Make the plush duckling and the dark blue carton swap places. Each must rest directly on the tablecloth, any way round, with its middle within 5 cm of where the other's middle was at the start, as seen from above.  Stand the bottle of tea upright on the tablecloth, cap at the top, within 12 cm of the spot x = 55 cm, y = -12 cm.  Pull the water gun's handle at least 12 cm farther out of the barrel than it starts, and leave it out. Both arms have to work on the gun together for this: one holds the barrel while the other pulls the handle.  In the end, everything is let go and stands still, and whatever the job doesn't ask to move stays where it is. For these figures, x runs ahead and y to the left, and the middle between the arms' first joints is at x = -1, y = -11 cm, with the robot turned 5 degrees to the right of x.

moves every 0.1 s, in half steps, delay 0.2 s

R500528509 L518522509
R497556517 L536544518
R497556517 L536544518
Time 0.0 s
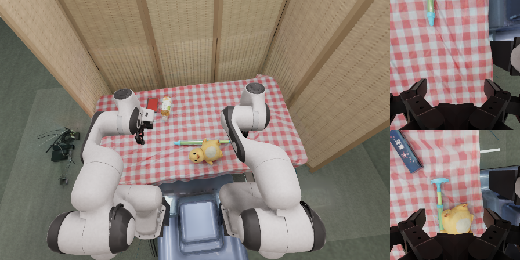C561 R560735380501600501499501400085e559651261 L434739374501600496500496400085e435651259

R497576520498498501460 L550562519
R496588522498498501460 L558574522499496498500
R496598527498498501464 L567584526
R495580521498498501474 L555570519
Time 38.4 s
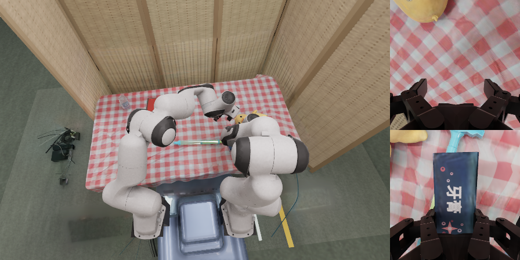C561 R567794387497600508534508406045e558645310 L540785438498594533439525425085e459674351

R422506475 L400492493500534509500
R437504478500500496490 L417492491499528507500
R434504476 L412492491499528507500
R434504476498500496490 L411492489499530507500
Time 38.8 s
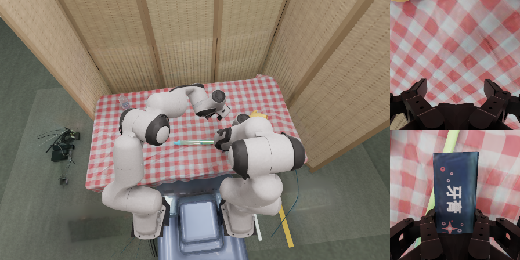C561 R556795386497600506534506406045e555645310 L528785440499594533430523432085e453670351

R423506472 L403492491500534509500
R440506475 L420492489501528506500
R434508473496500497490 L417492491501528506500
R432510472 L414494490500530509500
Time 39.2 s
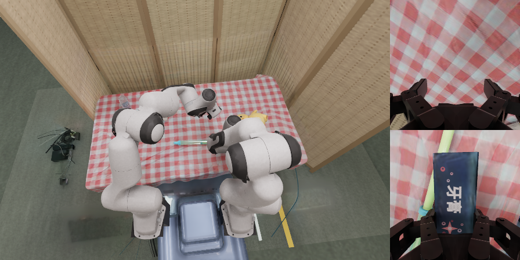C561 R545795384498600505534505406045e553645310 L516785442499594533422520441085e447668350

R422512470495500498490 L406494492500534509500
R435510475 L422494488501528506500
R437510478 L419492490501528506500
R436512481495500498490 L414494490500530509500
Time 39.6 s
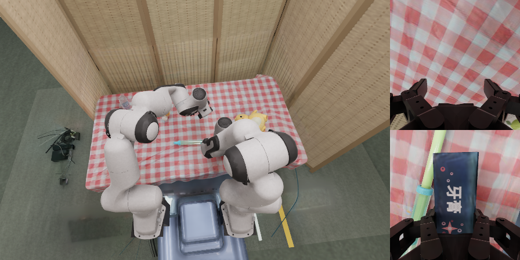C561 R534797380499600503534504406045e551645310 L505786445500594533415517450085e442666349

R430514482 L407494494500534509500
R443512484 L423492490501528506500
R452518486 L421494491501528506500
R462522488496500500490 L419494490501530506500
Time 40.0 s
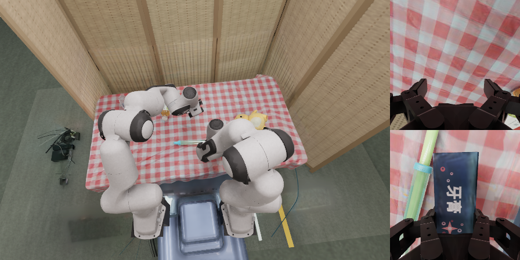C561 R525798378500600502534502406045e550646312 L493786447500594533409514460085e437665348

R465528489 L410494492500532509500
R470524493 L427492490501526506500
R475524495 L424494492501526506500
R481522498 L421494491499530507500
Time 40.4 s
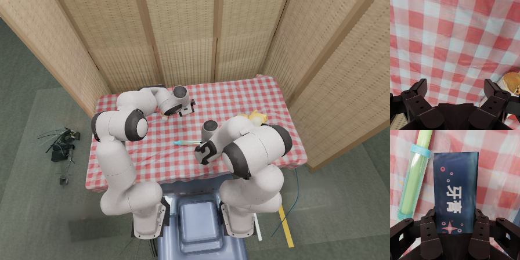C561 R520800376501600500534500406045e550647316 L481786450501594534405511471085e431664347

R487522500 L413494493500532509500
R491518500 L430494491501526506500
R491516500 L428496492500526504500
R492516502 L432496490500528504500
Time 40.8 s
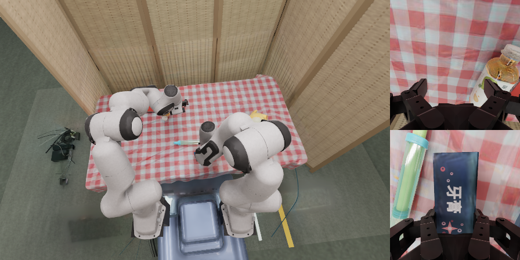C561 R518803375501600499534499406045e551648321 L469787452500594534402507482085e426664347

R492514502 L435496491498528505500
R492514502 L439498491499524503500
R494510501 L458500488498518501500
R494506501 L471502488497516499500
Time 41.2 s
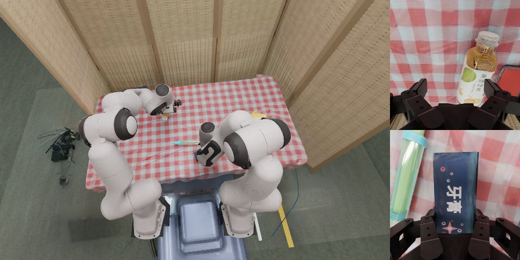C561 R517805375501600499534499406045e552649324 L458786454500594535400502493085e421664346

R494504501 L479502486497516499500
R494502501 L485502488499516498500
R494500501 L485504488498514496500
R496500500 L485504488498512496500
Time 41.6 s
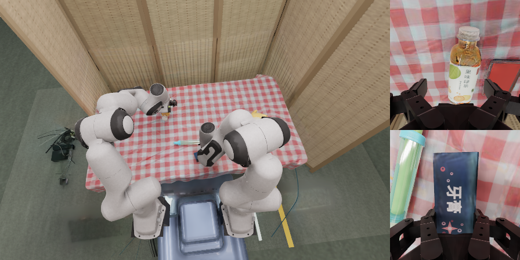C561 R517806375501600499534499406045e552650326 L451786454499594535400500499085e419664345

L485504488498510496500
L487504488498510496500
L487504488498510496500
L495504489498510496500
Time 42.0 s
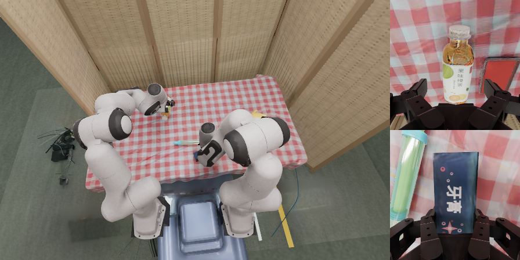C561 R516806376500600500534500406045e552650326 L448786455499594535400499502085e417664345

L501502488497508495500
L505502488497506495500
L507502487499506494500
L505502488499506494500
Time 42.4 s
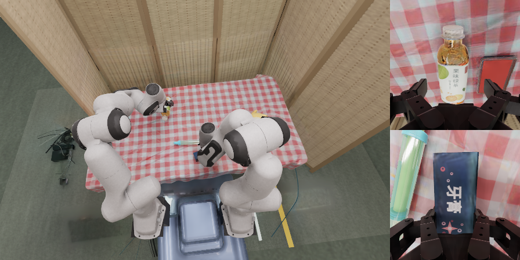C561 R516806376500600500534500406045e552650326 L446786455500594535400498504085e416664345

L505502488497506495500
L503504487
L502504490
L501502493
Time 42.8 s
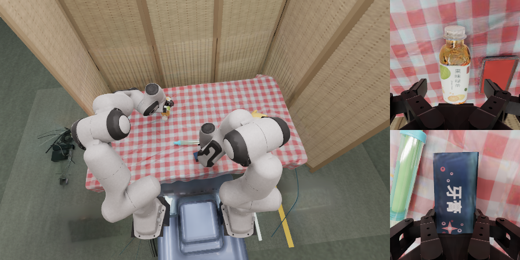C561 R516806375500600500534500406045e552650326 L447786455502594534400500506085e415664344

L503500496
hold
hold
hold
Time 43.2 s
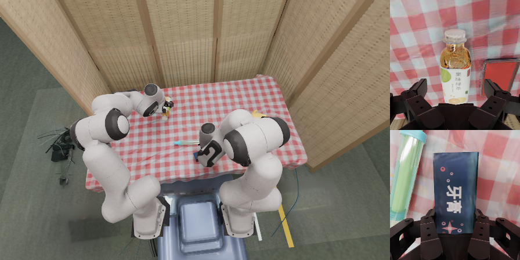C561 R516806375500600500534500406045e552650326 L447787453503594533400501507085e414664344

hold
hold
R500498500500500500523 L498524510501498502489
R500498500500500500523 L498548519501500502489
R500498500500500500523 L501576529501500502492
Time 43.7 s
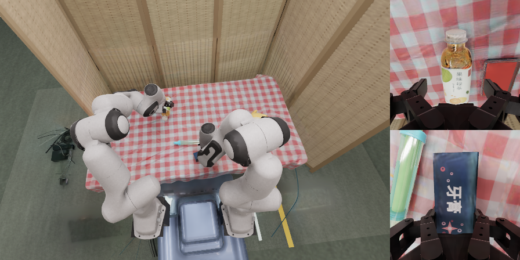C561 R516806375500600500534500406045e552650326 L447787453503594533400501507084e415665344

R500498500500500500516 L504594538
R500500500500500500507 L506582542
L506570542
L504554543
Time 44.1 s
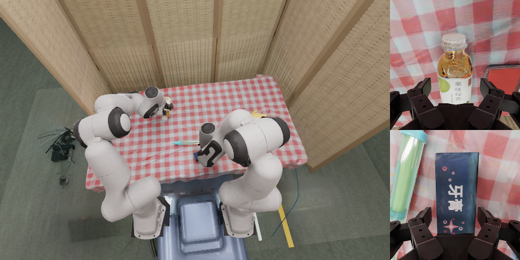C561 R516806375499600500534500406068e552650326 L447795454504595532400501508074e415668348

R502484499 L500542540505498502500
R502466499 L499534537506498504500
R504436498 L500524531505498504500
R508414498 L499516525505498504500
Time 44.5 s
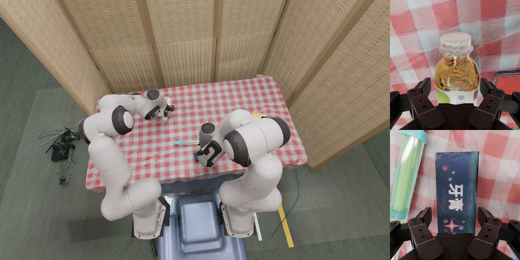C561 R516806376499600500533500406068e552649324 L448803457505595532400502509074e414674354

R512422496499494494500 L500510522505498504500
R513414495501494493500 L499506521505498504500
R512410494502494495500 L497504520505498504500
R506416490501494497500 L498506519505498504500
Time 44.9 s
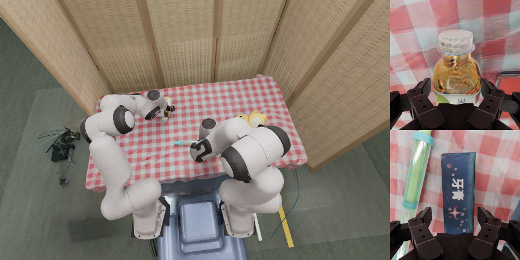C561 R515796376498600499532500405068e548646311 L448805458505595532400502509074e415676356

R500414491499494498500 L499506516
R497418490500494500500 L501506511
R495438491498494501500 L501504506
R491458491497494504500 L499500503500498500460
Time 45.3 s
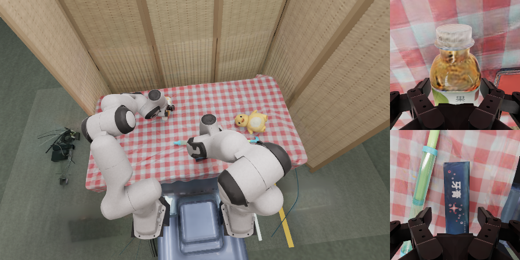C561 R517785377500600500532500405068e545645295 L448805460503594534400500508074e415677356

R488476490496494505500 L497498499500500500460
R487490491496494505500 L497498499500500500460
R487494491494494505500 L498498496500500500460
R486496489494494505500 L499500494498500501460
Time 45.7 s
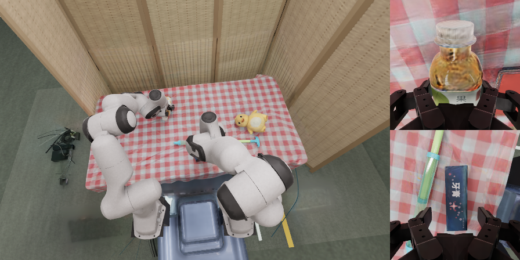C561 R518779377502600502532501405068e544646286 L448805461503594534400500508059e416678357

R486496489494496505500 L499500494498500501460
R486496494496496505500 L499500494498500501460
R489496497 L499500494498500501460
R491498500 L499500494
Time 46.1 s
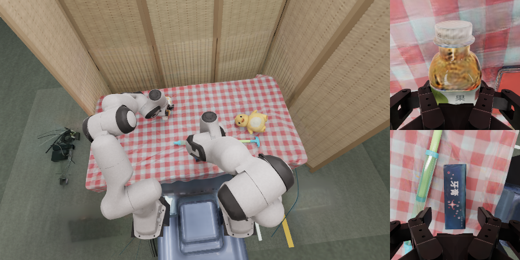C561 R518779376500600500533500406068e545645286 L448805461503594535400500508053e416678357

R496498502 L499500494
L499500494
L499500494
L499484494
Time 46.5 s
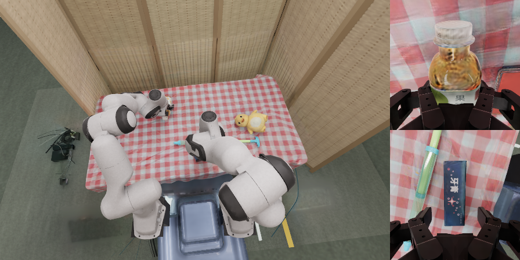C561 R517779375499600500534500406068e545645286 L448805461503594535400500508053e416678357

L499472494
L499462494
L497460495
L498452496
L498448501
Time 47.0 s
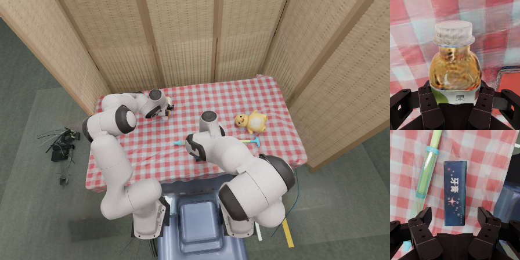C561 R517778375499600500534500406068e545645286 L448805460502594534400500507053e415677357

L497444504
L497442504
L497442504
L497442504
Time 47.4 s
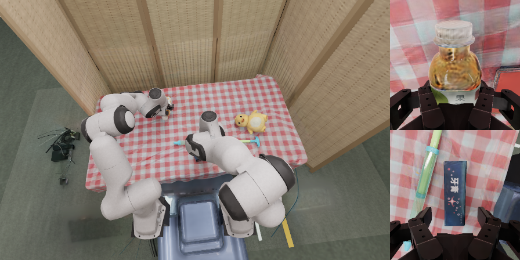C561 R517779375499600500534500406068e545645286 L448803460502594533400500507053e415676356

L497448504
L497456504
L499462503
L499466503
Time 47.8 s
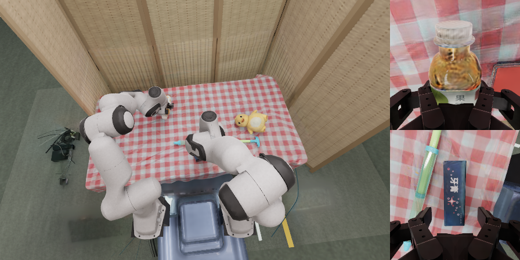C561 R517779375499600499534500406068e545645286 L448800460502594533400500507053e415674354

L499466503
L497466504
L497466504
L496476502
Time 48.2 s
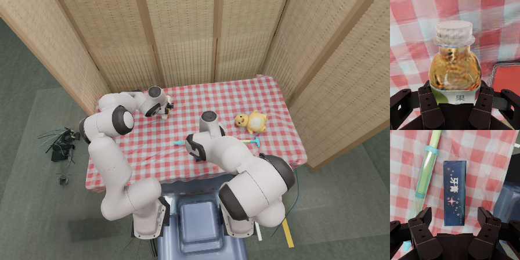C561 R517779375499600499534500406068e545645286 L448799460502594533400500507053e415674354

L499486498
L501498497
L502506499
L503508501
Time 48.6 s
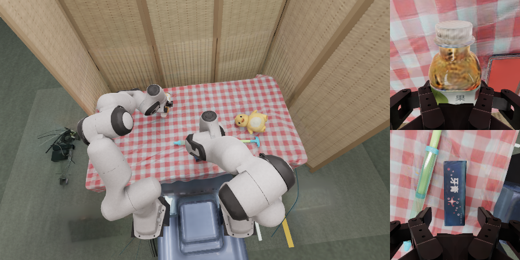C561 R517779375499600499534500406068e545645286 L447795460502594534400499508053e415671352

L502506504
L501504506
L501504506
L501504506
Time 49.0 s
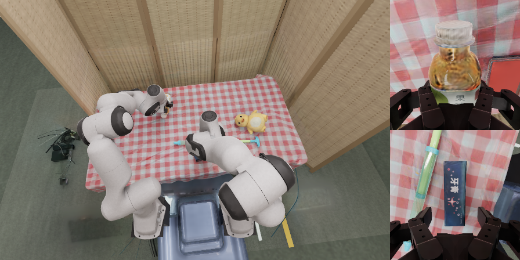C561 R517779375499600499534500406068e545645286 L447795459502594534400500508053e415671351

L501504506
L501504506
L501504506
L505486504497498495490
L510466502495496491490
L514462497491492487490
L518462491487490484490
L524470481480486479490
L532478475476482474490
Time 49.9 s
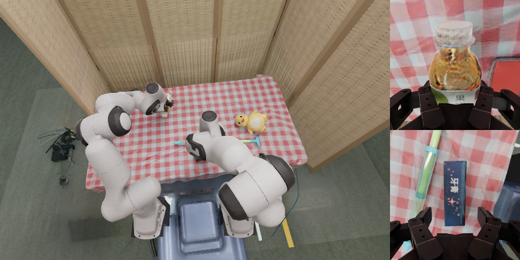C561 R517779375499600499534500406068e545645286 L449792459506595531400505504053e413671350

L539482471469480471490
L544486471467480467490
L547490474465478466490
L548490475464478465490
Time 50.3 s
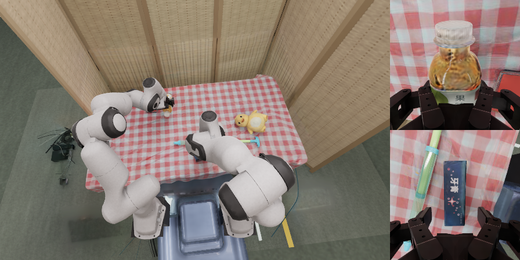C561 R517779375499600499534500406068e545645286 L453789455516597519402517493053e410670348

L548492475462478465490
L549490477460478466490
L549490477459476469490
L552488478458476470490
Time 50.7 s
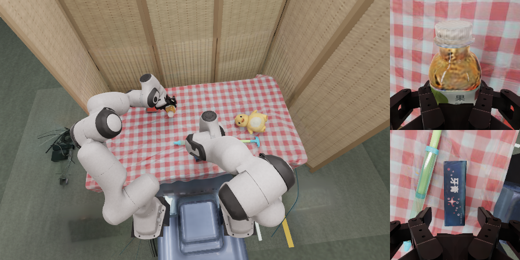C561 R517779375499600499534500406068e545645286 L460787450530595504407530478053e406673349

L553488477456474471490
L553486475454474472490
L553486475452474473490
L552486474451474474490
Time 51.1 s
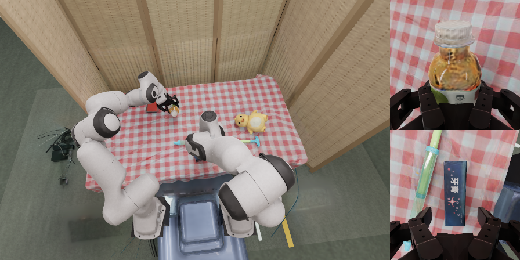C561 R517779375499600499534500406068e545645286 L466786445543589489415537462053e403676351

L552486474449476475490
L553486473447476475490
L554486474446478478490
L557488475444480479490
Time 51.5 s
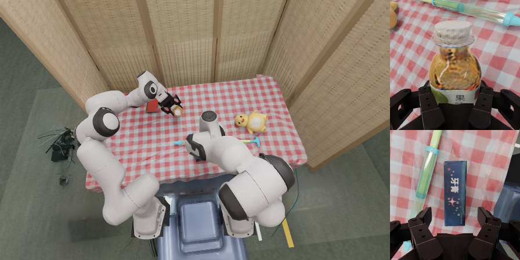C561 R517779375499600499534500406068e545645286 L472784441556579476425536445053e401681354

L559488474443482480490
L559488474441482481490
L556490474442484483490
L553490473440486484490
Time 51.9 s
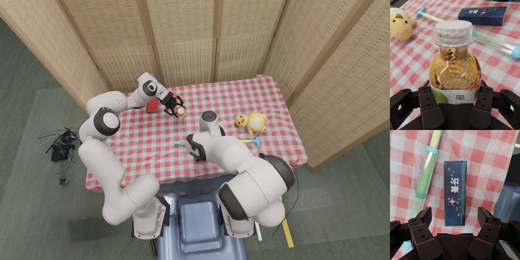C561 R517779375499600499534500406068e545645286 L479781436567565464434529430053e400687357

L547492474444488488490
L542494476450492490490
L536502482455494491490
L531508482459496494490
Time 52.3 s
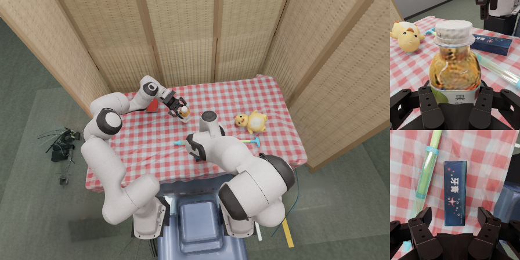C561 R517779375499600499534500406068e545645286 L486780432575549455441516421053e400694361

L525518487469496496490
L520522490474498498490
L513522491479498499490
L512520492482500500490
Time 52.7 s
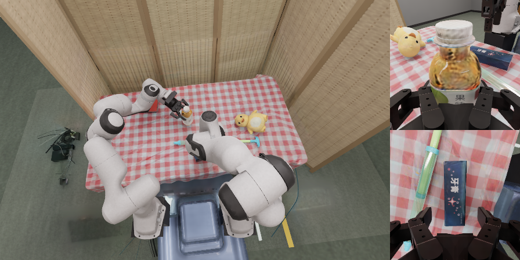C561 R517779375499600499534500406068e545645286 L489781430577539450444507418053e401699363

L510518493485500501490
L510518493485502501490
L511516490485502501490
L511512490487502502490
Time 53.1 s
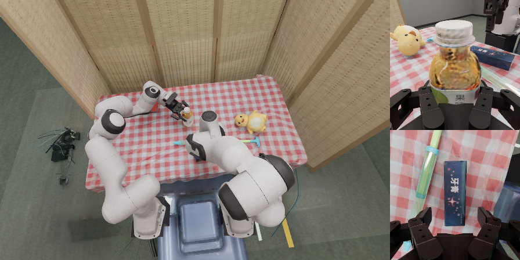C561 R517779375499600499534500406068e545645286 L490784430578537450444505417053e401703364

L511508490487502502490
L509504491487502502490
L507502492487502502490
L506502490487502502490
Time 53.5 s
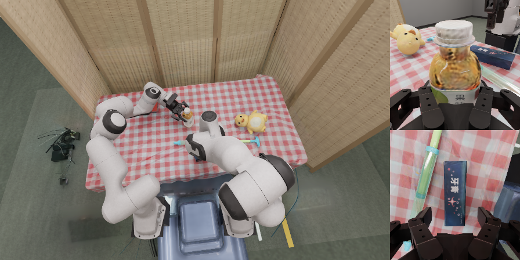C561 R517779375499600499534500406068e545645286 L490786430578536449444505417053e401704365

L508502489488502504490
L509502491490500503490
L506502495494500501490
L503502496
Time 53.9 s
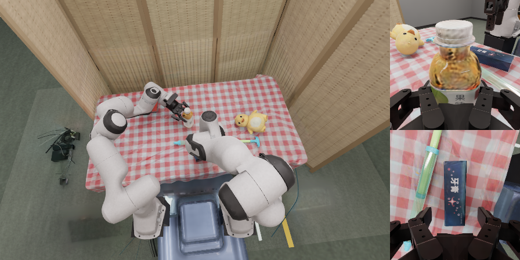C561 R517779375499600499534500406068e545645286 L490786430578535448444502417053e402705365

hold
hold
hold
hold
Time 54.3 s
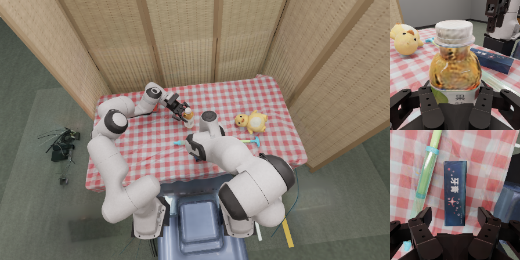C561 R517779375499600499534500406068e545645286 L491786429578534447444500417053e402705366

hold
L497502499500500500532
L497502499500500500532
L497502499500500500532
L498504501501500502525
L498504501501500502517
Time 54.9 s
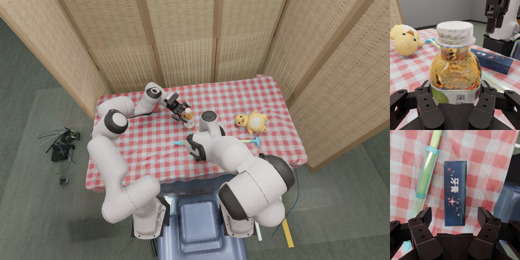C561 R517779375499600499534500406068e545645286 L491785429578533447444500417064e402705366

L499506498501500502509
L499506498
L499506498
L499506498
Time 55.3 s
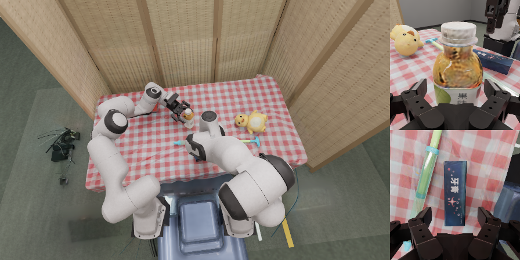C561 R517779375499600499534500406068e545645286 L491785429578533447444500417085e402705366

L499506498
L499504498
L501504497
hold
L491498505
L481494512
L464488523
L451480532
L439474538
L437472539
L442474536
L453480531
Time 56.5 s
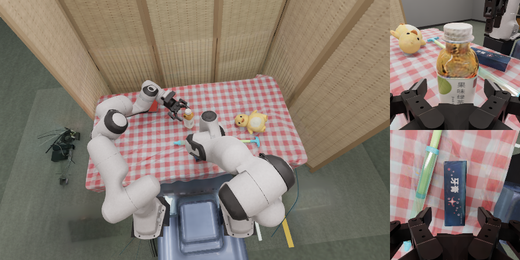C561 R517779375499600499534500406068e545645286 L485783433578534448445500417085e402705366

L469488523
L476492519
L480494517
L481494516
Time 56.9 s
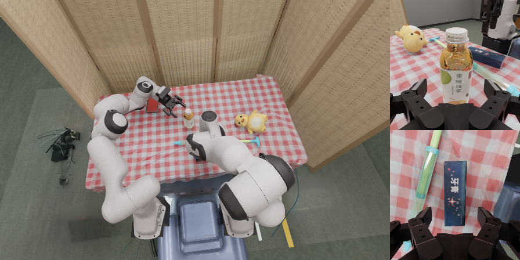C561 R517779375499600499534500406068e545645286 L478780437578535449445500416085e401706366

L481494516
L483494515
L483496515
L485496514
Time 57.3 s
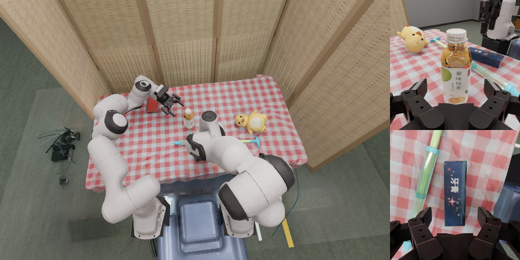C561 R517779375499600499534500406068e545645286 L476779439579534449445500416085e401708366

L489498510
L495500507
L497502504
L497502504
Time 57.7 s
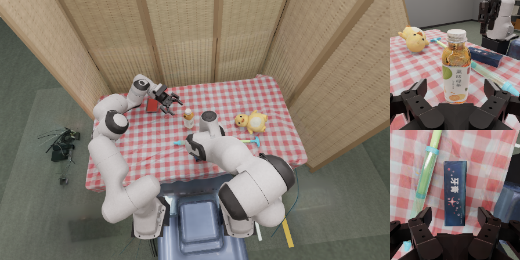C561 R517779375499600499534500406068e545645286 L474778440579534449445500416085e402709366

hold
L497500504
L497500504
hold
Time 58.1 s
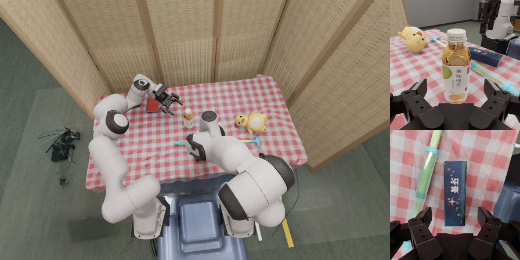C561 R517779375499600499534500406068e545645286 L473778440578534448445500417085e402709367

hold
hold
hold
hold
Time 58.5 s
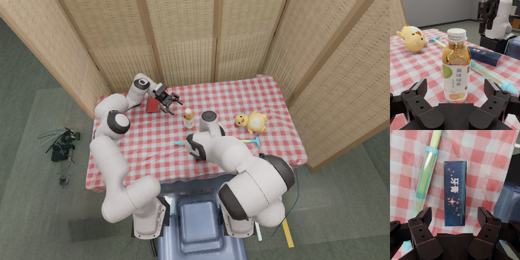C561 R517779375499600499534500406068e545645286 L473778441578534447444500417085e403710367

hold
hold
hold
hold
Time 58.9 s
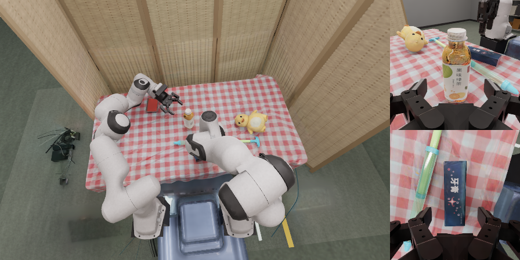C561 R517779375499600499534500406068e545645286 L473778441578534447444500417085e403710367

hold
hold
hold
hold
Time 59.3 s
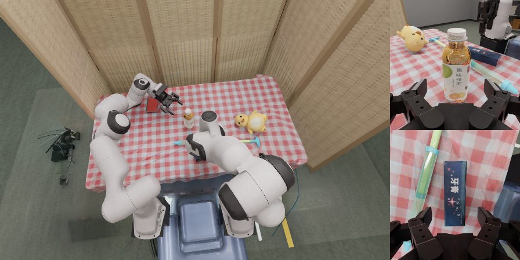C561 R517779375499600499534500406068e545645286 L473778441578534447444500417085e403710367

hold
hold
hold
hold
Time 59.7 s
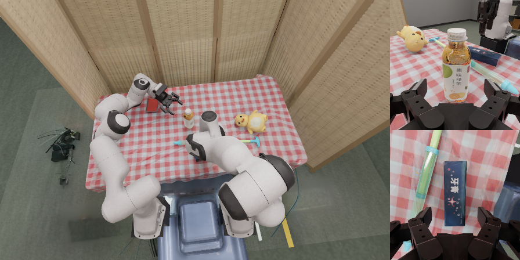C561 R517779375499600499534500406068e545645286 L473778441578534447444500417085e403710367

done
